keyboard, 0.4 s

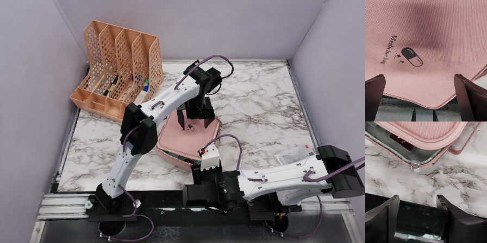R 77 746 198, -16 70 70, 97 -1 23, 46. L 50 726 397, -3 100 1, 99 3 14, 88. Camera 854, 0 87 49, 100 0 0

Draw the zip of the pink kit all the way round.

R> x11
